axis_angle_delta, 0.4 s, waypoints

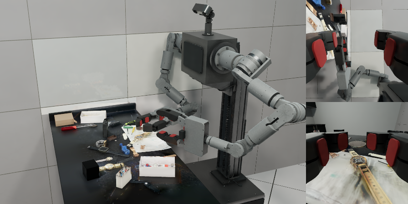R 415 7 79, 94 32 -5, 32 -95 0, 23. L 360 191 167, 46 -89 0, -4 -2 100, 106. Camera 943 1678 870, -32 -88 -34, -94 34 0

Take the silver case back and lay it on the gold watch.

right position: 0.2 -0.5 -3.1; rotation: -0.51 0.46 -0.72 0.8; gripper: 1.4
left position: 0.0 0.0 0.0; gripper: 10.6
